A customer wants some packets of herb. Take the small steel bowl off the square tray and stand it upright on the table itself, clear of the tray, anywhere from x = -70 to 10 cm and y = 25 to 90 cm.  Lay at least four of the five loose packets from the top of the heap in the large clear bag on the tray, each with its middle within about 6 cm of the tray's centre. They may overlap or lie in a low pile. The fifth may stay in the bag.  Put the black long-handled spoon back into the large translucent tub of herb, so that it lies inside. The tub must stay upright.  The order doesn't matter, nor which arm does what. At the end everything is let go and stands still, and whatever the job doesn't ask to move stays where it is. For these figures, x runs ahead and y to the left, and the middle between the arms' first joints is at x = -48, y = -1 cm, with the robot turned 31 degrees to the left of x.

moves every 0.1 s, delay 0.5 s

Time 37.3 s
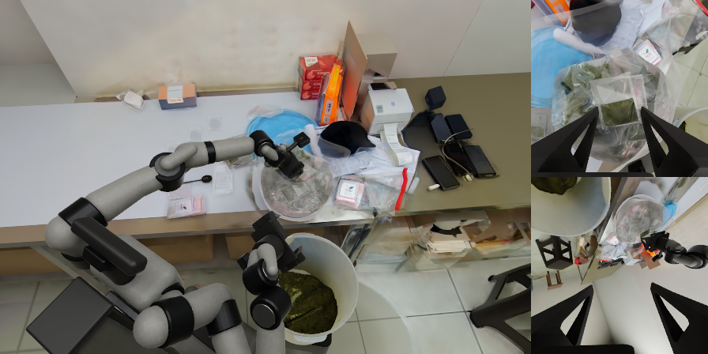C554 R515690342544560567442463572089e496721247 L528738429548583529555497417065e436674377

L498506503
L498507503e502502496
L498506502e502501496
L498505500
L498504500
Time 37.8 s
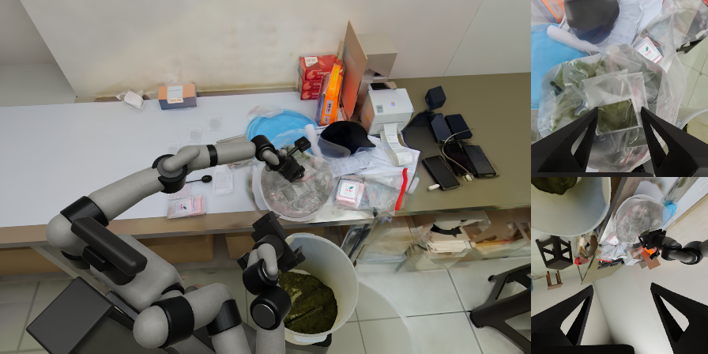C554 R515690342544560567442463572089e496721247 L528741429549582529555497417065e437675377

L497504500
L498504500
L497504500
L498504500
L498503500
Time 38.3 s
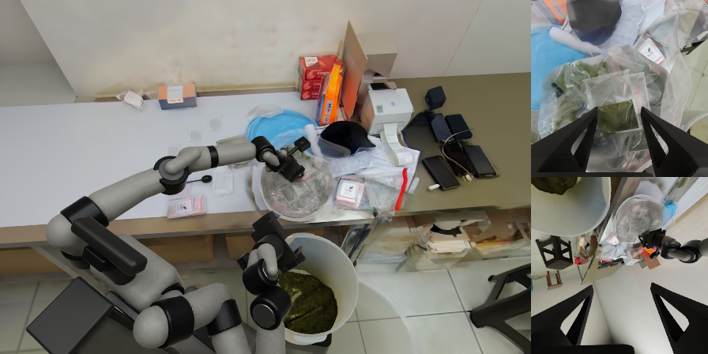C554 R515690342544560567442463572089e496721247 L529742429549582531555498417065e438676376

L498503499
L498503499
L499503499
L499502499
L499502500
L499502500
L499502500
L499502500
L499502500
hold
L499502500
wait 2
L501495501
L501496501
L501496501
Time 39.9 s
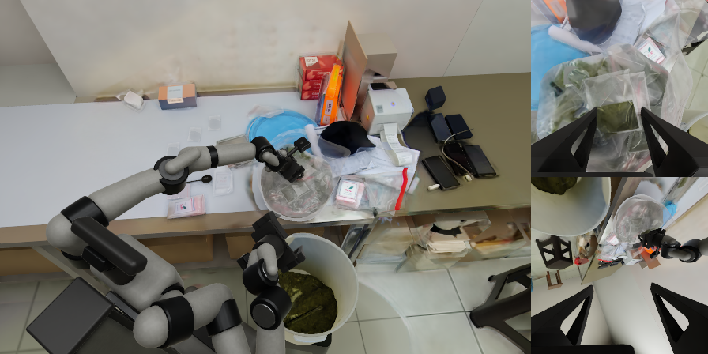C554 R515690342544560567442463572089e496721247 L528743429549582530555497417065e438676377

L501496501
L500497501501500499464
L501498500501500499464
L501498501500500499476
L500499502500499500481
L500499502500499500482
L501501497500500500482
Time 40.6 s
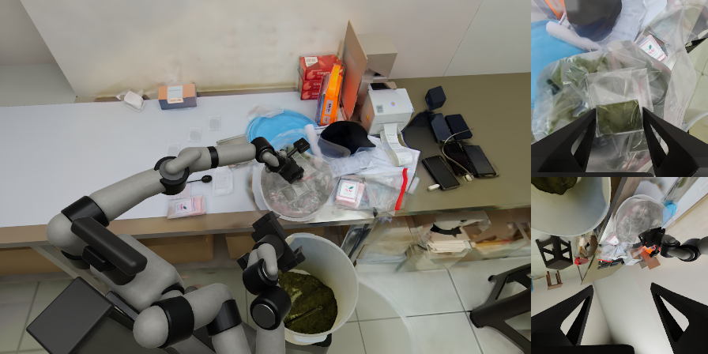C554 R515690342544560567442463572089e496721247 L528744429548583529555498417054e438677377

L502501496500501500482
L500491500
L499480503501499499490
L498468501
L495462500
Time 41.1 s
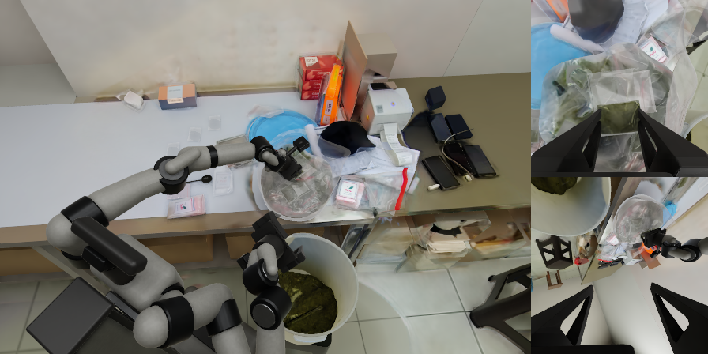C554 R515690342544560567442463572089e496721247 L528743429548582530556498417049e437676377

L492455501
L491449500
L493465501
L496485502
L497500502
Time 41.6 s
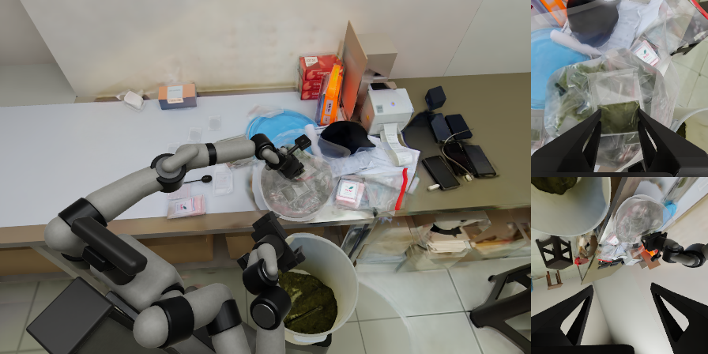C554 R515690342544560567442463572089e496721247 L528734427549582530555497416048e436672376

L498501502
L498501502
L498501501
hold
hold
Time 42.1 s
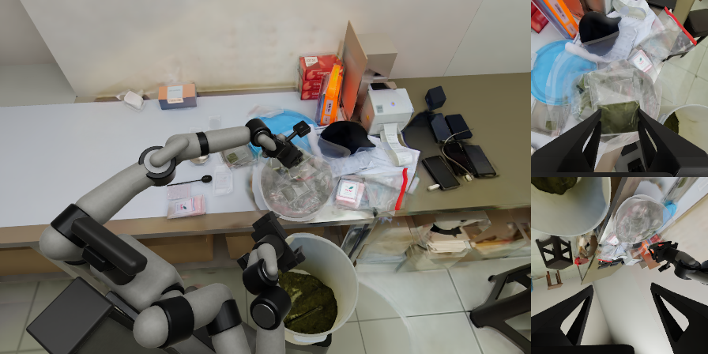C554 R515690342544560567442463572089e496721247 L526721427550581531555498416048e433664375

hold
hold
hold
L491498510501499499490
L482497520
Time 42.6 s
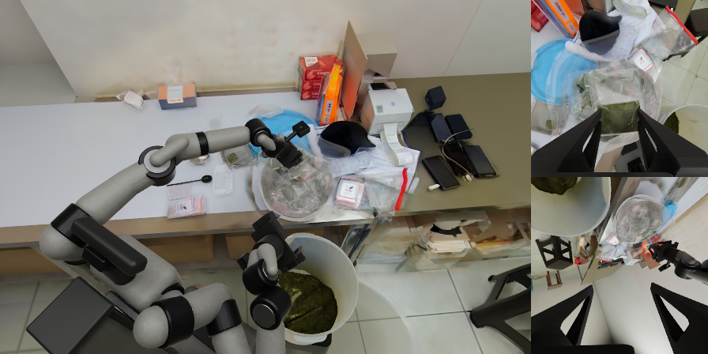C554 R515690342544560567442463572089e496721247 L526721427549581531555498417048e432664376

L474495531502497499490
L473494533502497498490
L475495528
L476496526501499498490
L475495528
L475495529501499498490
L484496518
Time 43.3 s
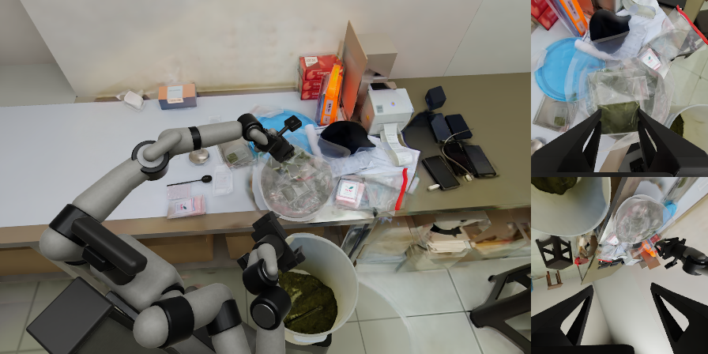C554 R515690342544560567442463572089e496721247 L517721436548581533558499419048e426663379

L484498518501499499490
L482499520
L476499526501499499490
L481499521
L482504520501498498490e488504509
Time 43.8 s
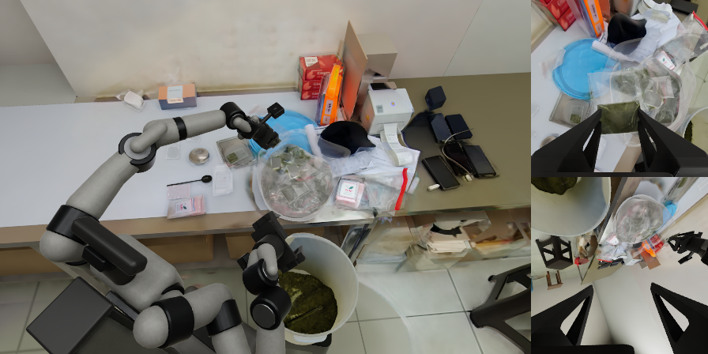C554 R515690342544560567442463572089e496721247 L505719449549580536561498421048e418661384

L482509521501499498490e487506510
L476513525500498498490
L484507519
L486510517
L485518518501499498490
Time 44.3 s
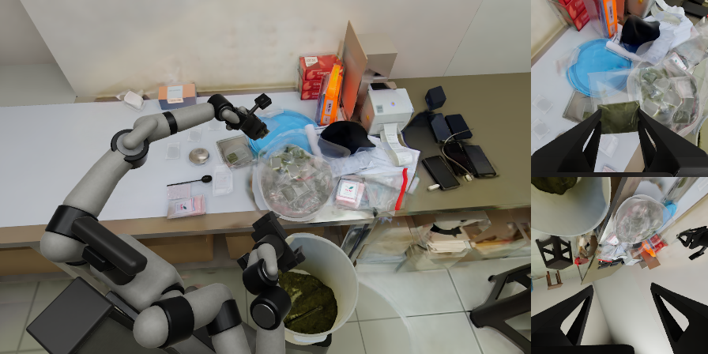C554 R515690342544560567442463572089e496721247 L496719458549578539562500422048e413661386

L480526521
L483519516
L490520511501499499490
L493524512
L487535513501498499490
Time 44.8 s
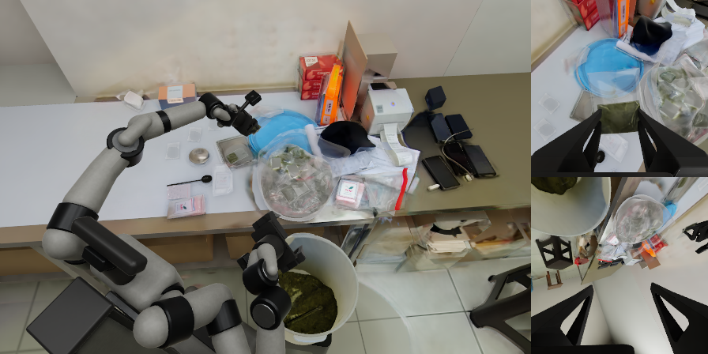C554 R515690342544560567442463572089e496721247 L488724467550576540564498423048e409663390

L488527509
L492524507
L495526508501499499490
L492537509501499499490
L494529504
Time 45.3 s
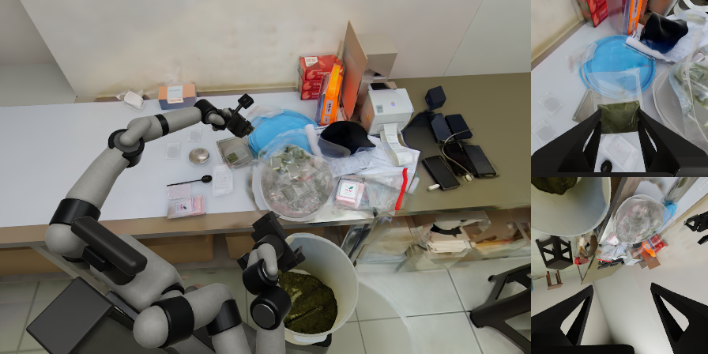C554 R515690342544560567442463572089e496721247 L482736474550575543567499425048e407669393

L496526504500499500490
L498526507
L497536507501499498490
L500528500
L502526500
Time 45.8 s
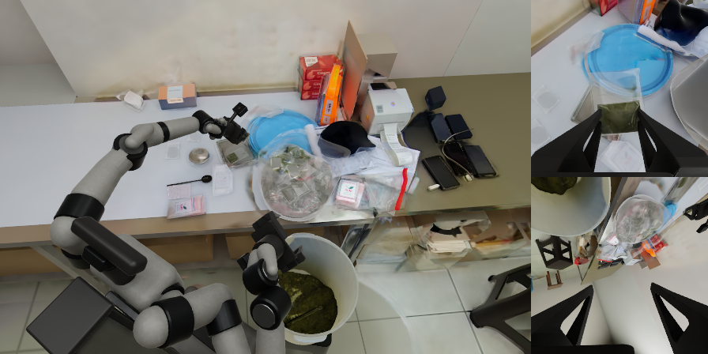C554 R515690342544560567442463572089e496721247 L476750478548575545569498428048e406677396

L502526505501501498490
L501525503
L502526497
L506518499500501499490
L507517500
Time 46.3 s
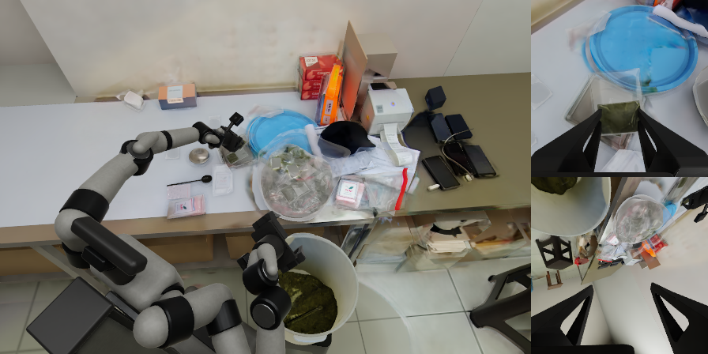C554 R515690342544560567442463572089e496721247 L473762482548574548571499430048e408685398

L506520497
L507518495
L507514497
L508506498500502498515
L508501497500502498515
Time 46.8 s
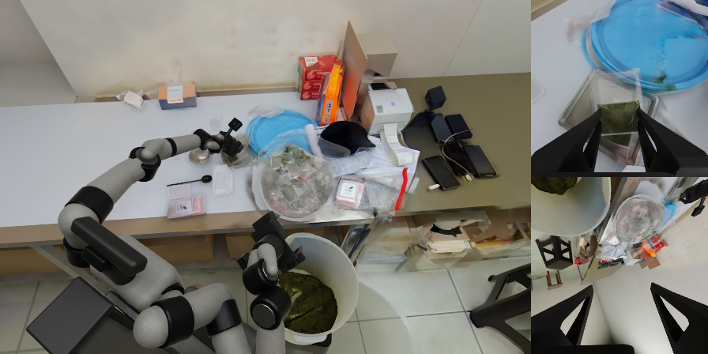C554 R515690342544560567442463572089e496721247 L471773485547573550573500432048e411692398

L506499497500502499512
L506499497
L505499498
L505499499
L504500499
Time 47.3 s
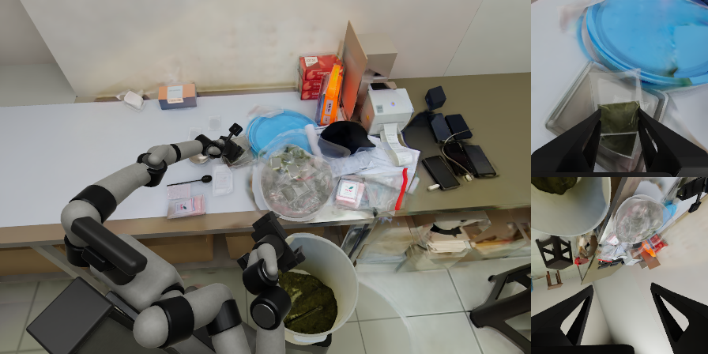C554 R515690342544560567442463572089e496721247 L471779485547573549573499431059e414697397

L504486498
L503472498
L504454497501501500512
L499447498502500502512
L502444494501501502508
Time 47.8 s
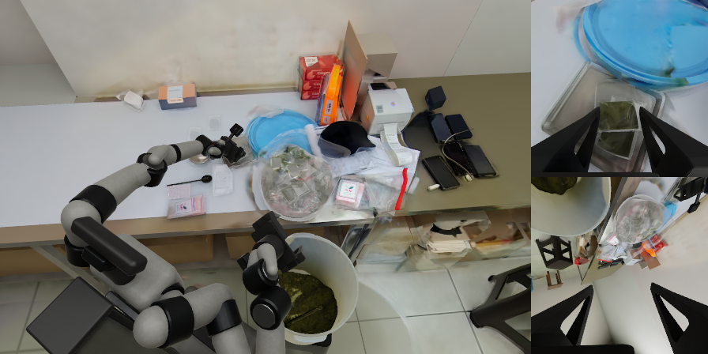C554 R515690342544560567442463572089e496721247 L472779484548573549572499430061e413695397

L507443490501503502500
L508441488501503502500e487466495
L508441488501502502500e489468494
L511444486501503502500
L514446483501503502500
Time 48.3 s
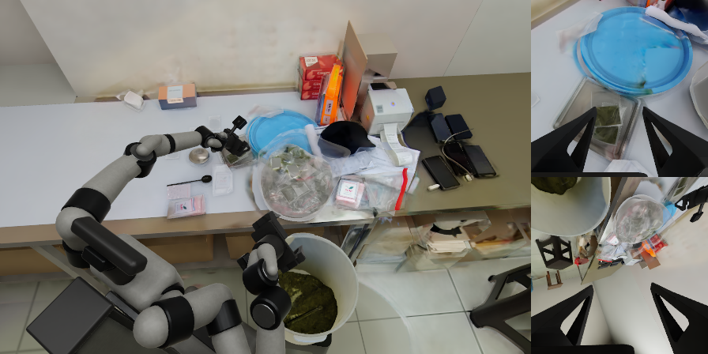C554 R515690342544560567442463572089e496721247 L478759479552572546568497427072e408683397

L523452474500504501500
L528457469500504501500
L529473468500504501500
L529485469500504501500
L525493471500503502500
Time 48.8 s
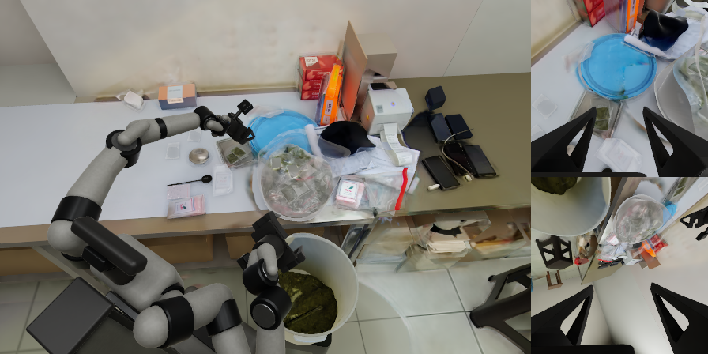C554 R515690342544560567442463572089e496721247 L485732470553573542563499422072e405668394

L516496481
L518498480500502501500
L521502477500502501500
L526504471499503501500
L521502476
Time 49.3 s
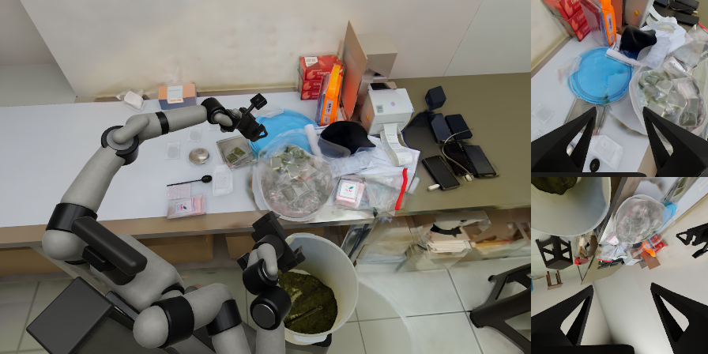C554 R515690342544560567442463572089e496721247 L498719457555574539558500418072e408661389

L518503479500502501500
L517503481e514499492
L518503480500501501500e515499491
L517502483
L510501491
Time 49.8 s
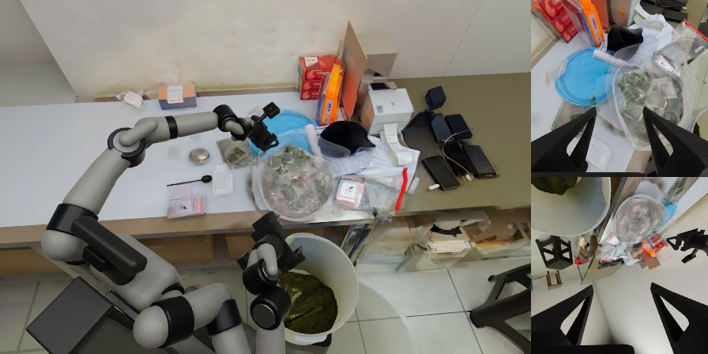C554 R515690342544560567442463572089e496721247 L508719445557574536554499416072e413661387

L506501494501500501500
L506501494
L506501494
L506501495
L506500496500500500500
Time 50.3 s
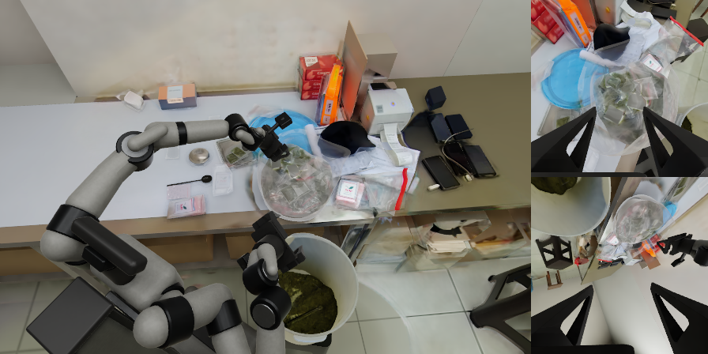C554 R515690342544560567442463572089e496721247 L516721437557575534552500415072e418661384

L505500496
L505501495
L504502496
L502501498
hold
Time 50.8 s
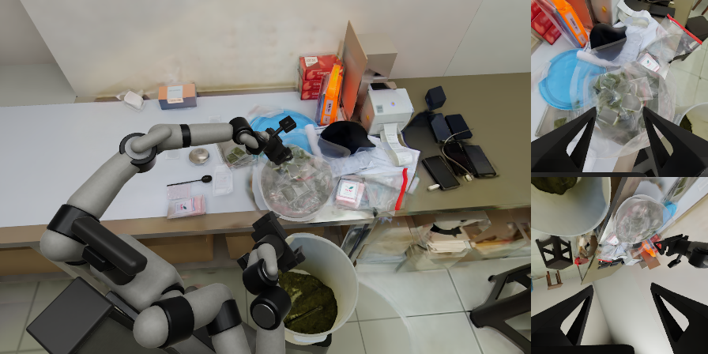C554 R515690342544560567442463572089e496721247 L519721434557575534551501414072e420661383

L499500502
hold
L499500502
hold
hold
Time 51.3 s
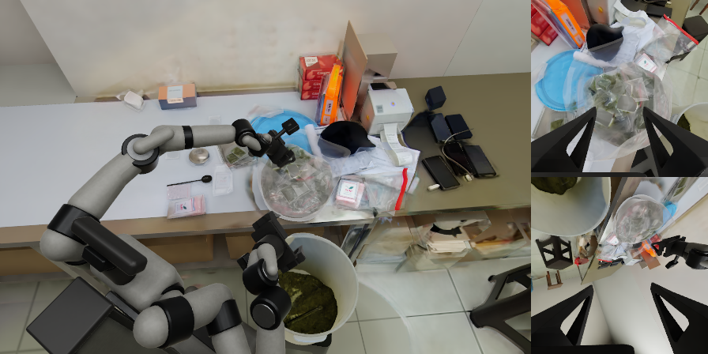C554 R515690342544560567442463572089e496721247 L520721432557575534550501414072e421662383

hold
hold
L506510504500500499489
L512520508501500498489
L516530508501501499493
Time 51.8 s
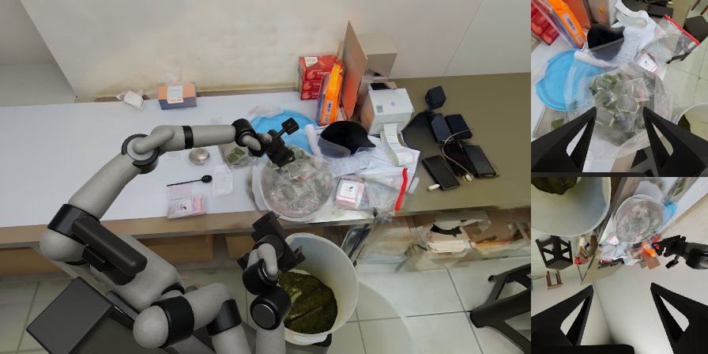C554 R515690342544560567442463572089e496721247 L520721433556575534551501414072e422663383

L518534505500502499500
L513523501
L512520500499502499500
L513517503500502498500
L512519503
L509520499e514512491
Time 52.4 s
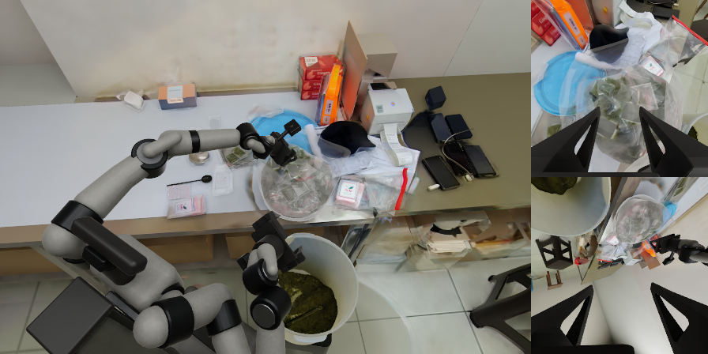C554 R515690342544560567442463572089e496721247 L524730438557573537553502415060e427669383

L508515497
L506510497
L504510496
L502509498
L501509498
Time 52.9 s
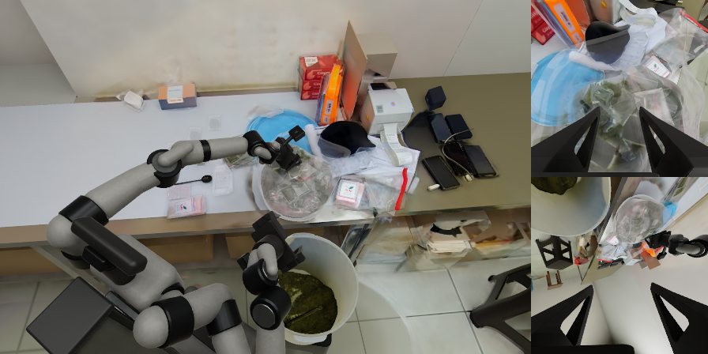C554 R515690342544560567442463572089e496721247 L529739441559572537553500415060e433676381

L501508498
L501508498
L501509498
L501507498
L501504498
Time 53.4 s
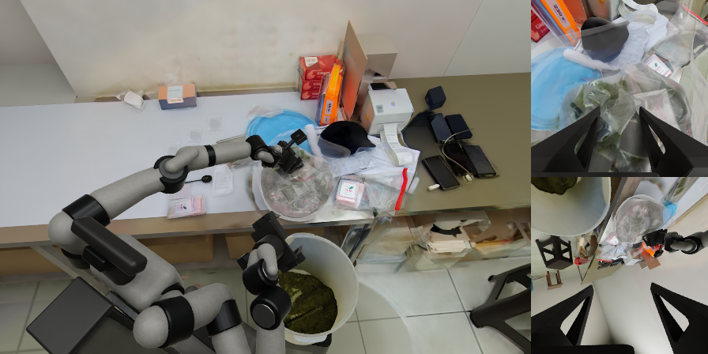C554 R515690342544560567442463572089e496721247 L530743441559572536553500415060e436679379

L501503498
L501503498
L500502498
L500502498
L500502499
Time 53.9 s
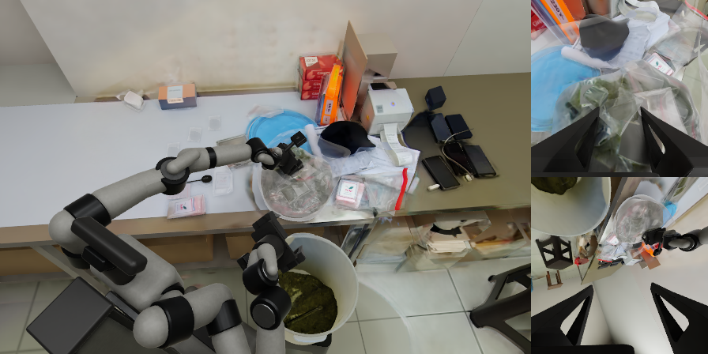C554 R515690342544560567442463572089e496721247 L530745441559572537553500415060e437680379

hold
hold
hold
L500501499500500500463
L500500500500500500463
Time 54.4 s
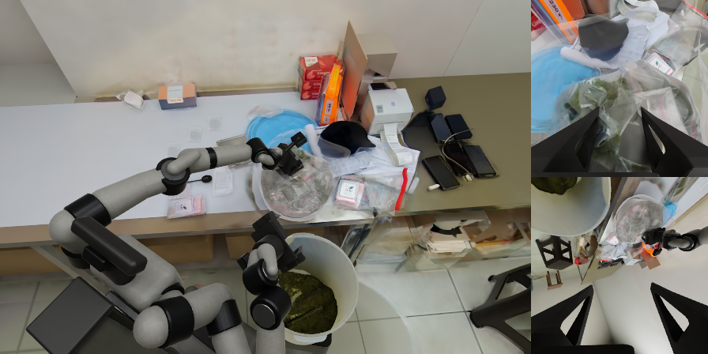C554 R515690342544560567442463572089e496721247 L531745441560572536552500414060e437681379

L498501501501500500475
L498501502500500500481
L498501501500500500481
L499500501500499500481
L498491501
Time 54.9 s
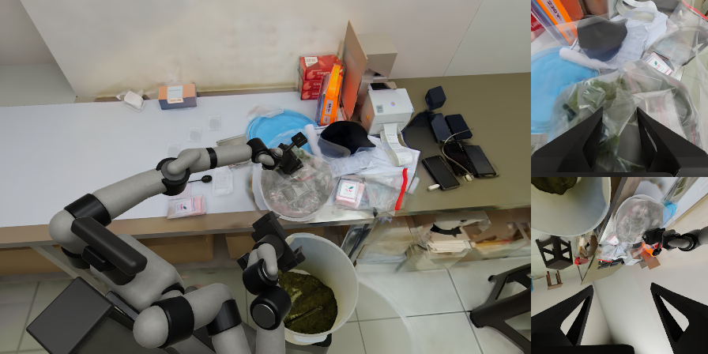C554 R515690342544560567442463572089e496721247 L531745440560571535551500414043e437681379

L498482500
L495473499
L493468499
L487463497
L481460496
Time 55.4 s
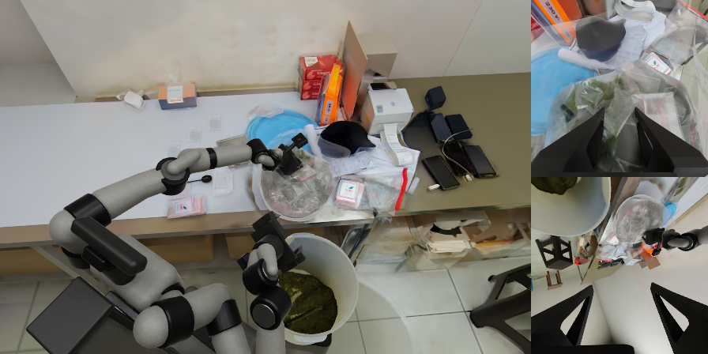C554 R515690342544560567442463572089e496721247 L531745440560571535551500414043e436679380

L478457495
L478455496
L486471499
L494486503
L498499501
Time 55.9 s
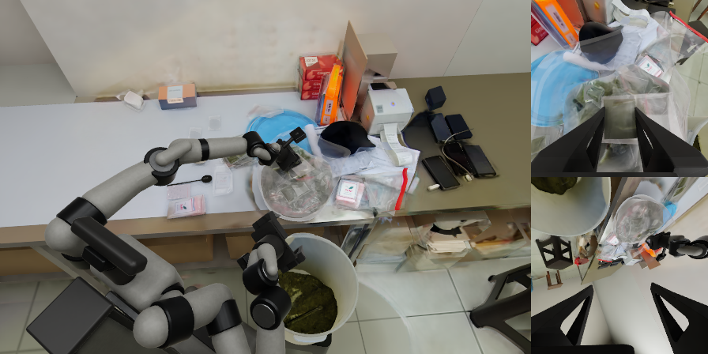C554 R515690342544560567442463572089e496721247 L527732436561572534550499413043e429671382

L499500500
hold
L500498501
hold
L489498510500499500490
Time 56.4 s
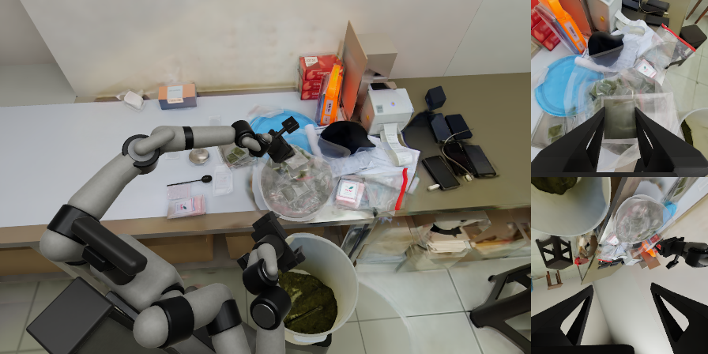C554 R515690342544560567442463572089e496721247 L522721434561571535551500414043e421662383

L479497519500497500490
L471495528500496500490
L472493528500496499490
L473494525500497499490
L484497514
L484496515500499499490
L481495518500498499490
L474495524500497499490
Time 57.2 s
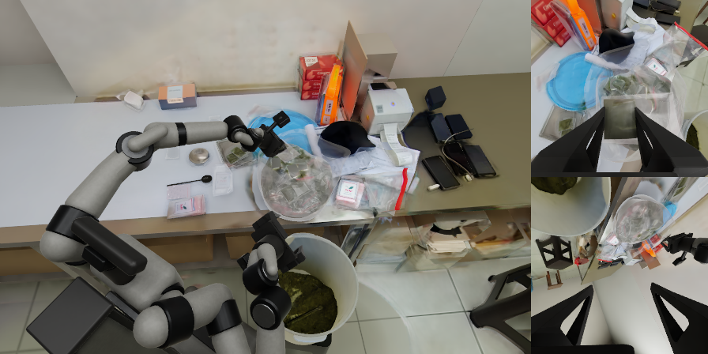C554 R515690342544560567442463572089e496721247 L512720444558572539556501417043e416661385

L480495520
L481495519501498500490
L479496521500498500490
L473497525500497500490e485502507
L478497521e487502506
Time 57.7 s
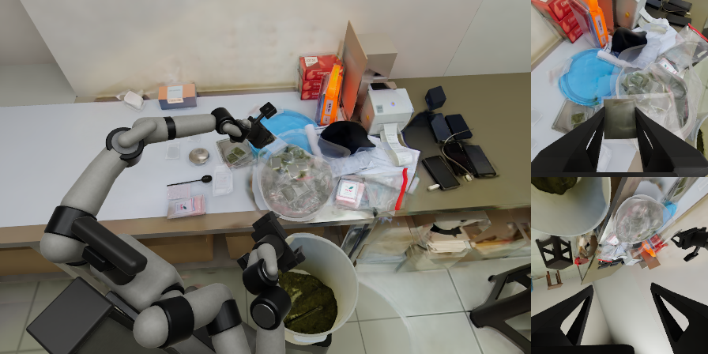C554 R515690342544560567442463572089e496721247 L501720453556572541560500420043e410659387

L479502519500497499490
L480507518499497500490
L475508523499497500490
L479506519
L481511517500497500490
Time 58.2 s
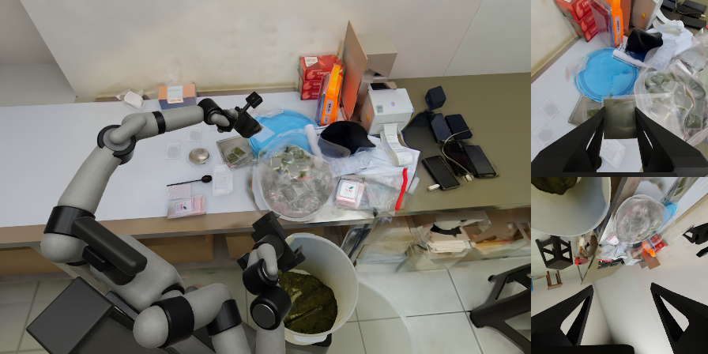C554 R515690342544560567442463572089e496721247 L489718464553571546564501423043e404659389

L482516517500496499490
L478522521500496499490
L482515517500497500490
L486517515500497499490
L489522512500497499490
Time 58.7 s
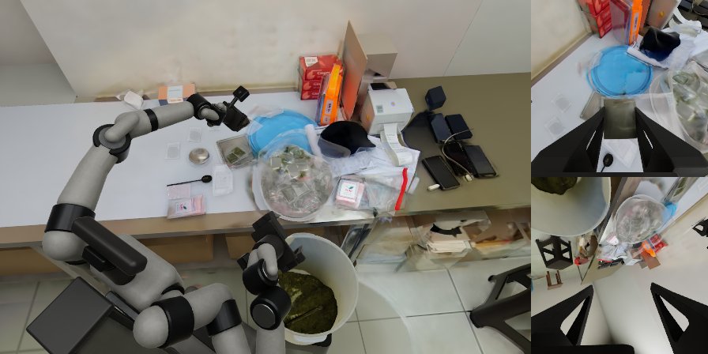C554 R515690342544560567442463572089e496721247 L480721472551572548568501427043e401661391

L486532514500496500490
L488524511
L492523509501497500490
L495525509501497499490
L491535510501496500490
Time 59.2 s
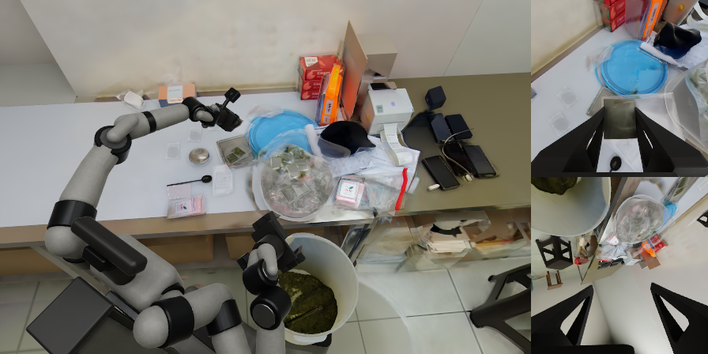C554 R515690342544560567442463572089e496721247 L472731480548572551573500432043e399666394

L494528505
L498526504500498500490
L498526507501497499490
L495534508501497499490
L498527503
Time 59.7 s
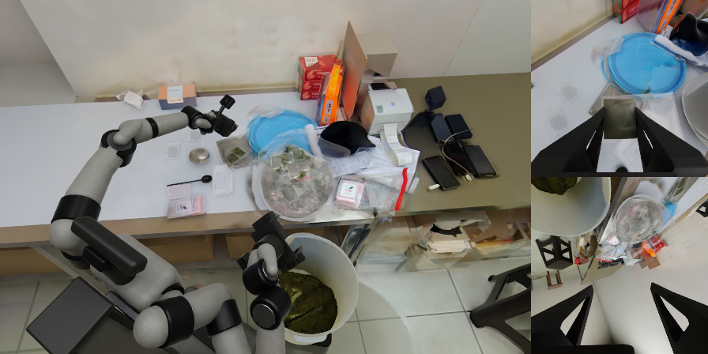C554 R515690342544560567442463572089e496721247 L465745485544572554578500437043e400673397

L500525504500498499490
L501525507501497499490
L501527505
L502528500499499499490
L505521501
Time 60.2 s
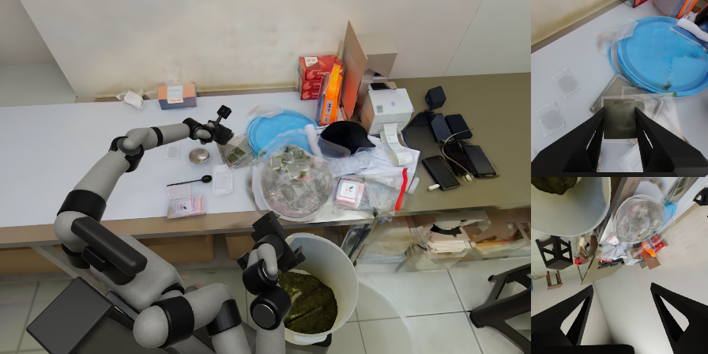C554 R515690342544560567442463572089e496721247 L460761488540573556581501442043e402683399

L506518502
L506519500
L507517498
L509514497
L509506498500501498514
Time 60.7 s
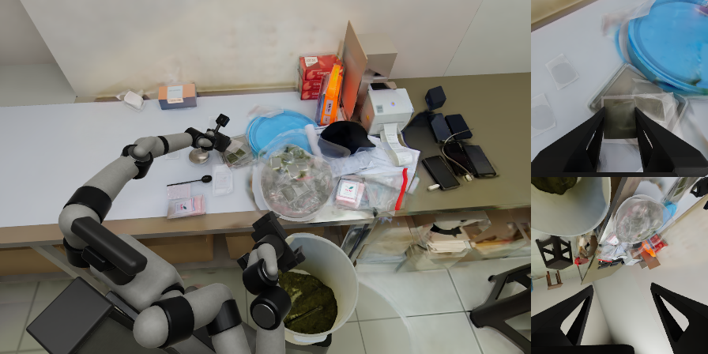C554 R515690342544560567442463572089e496721247 L457772491536572559584501446043e406691399

L508500499500501498514
L507497500501501499513
L507497500
L507498500
L506498500
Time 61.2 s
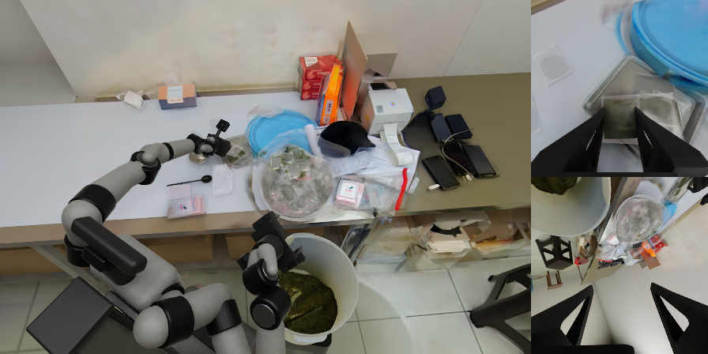C554 R515690342544560567442463572089e496721247 L457780491536573558584501446044e409697398

L504498500
L503486499
L503472498
L505456495500502500500
L502449495500502502500
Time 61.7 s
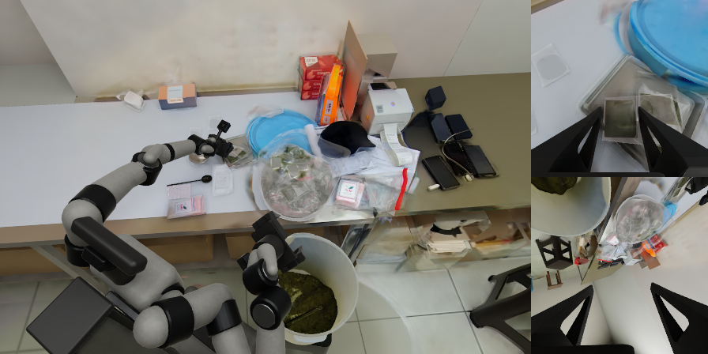C554 R515690342544560567442463572089e496721247 L458779491537572559584501446056e409696398

L506446490499503503500
L511445486499504503500
L512444484499504503500
L511445484499504503500
L512446483500504503500
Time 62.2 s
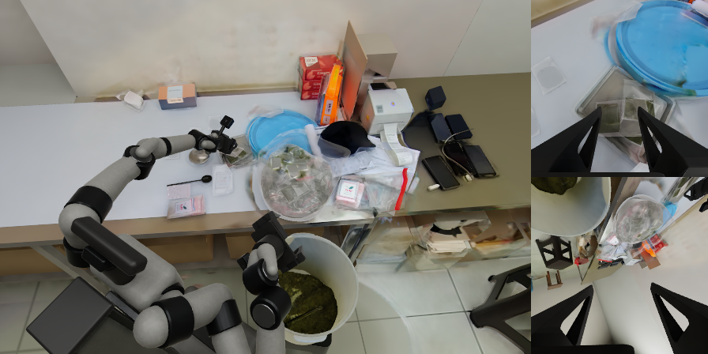C554 R515690342544560567442463572089e496721247 L464766488541572556581499442056e405687398

L515448481500505502500
L521453475499505502500
L526455471498506502500
L526467471499505502500
L527479471499505502500
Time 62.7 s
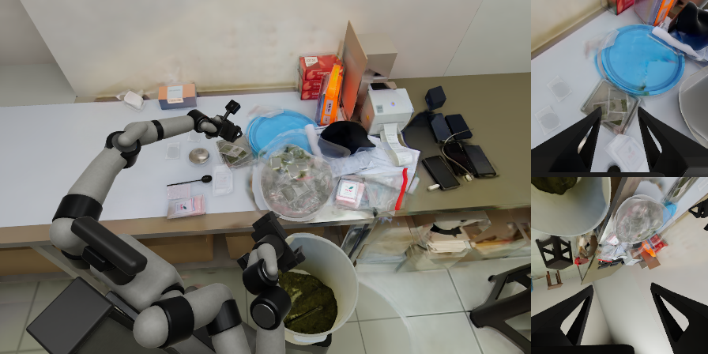C554 R515690342544560567442463572089e496721247 L472739478544575550575500434056e402671395

L524488472498505503500
L515492482499503502500
L517493482500502501500
L520497477499502502500
L527498470498504502500
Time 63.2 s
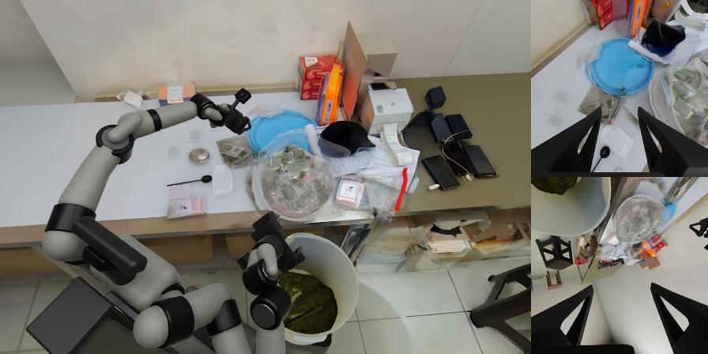C554 R515690342544560567442463572089e496721247 L484721466547576545569501428056e404660390

L521499476499504501500
L518500480500503501500
L519502478499502502500
L525503473499503502500
L520503478499503502500
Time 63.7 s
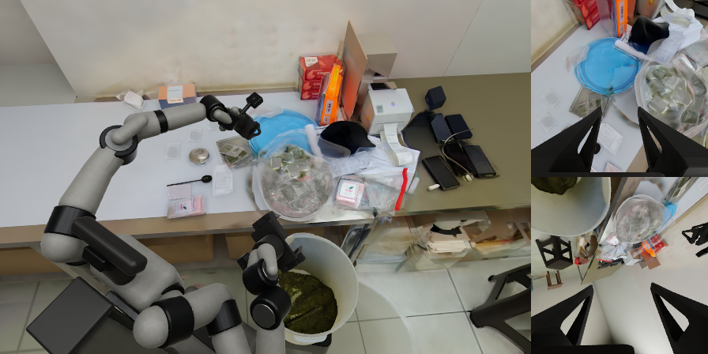C554 R515690342544560567442463572089e496721247 L495718454548578540564500423056e409659387

L517506480499502502500
L518507479498502503500
L519508477498502503500
L515517478497503505500
L508523484496502506500
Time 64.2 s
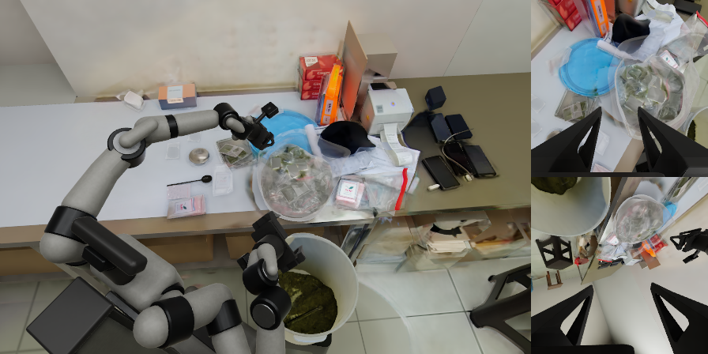C554 R515690342544560567442463572089e496721247 L505719443549579536559500420056e414659385

L502519492497501505500
L499517495497500505500
L496516497497500505500
L496517498497500505500
L496516497498500504500
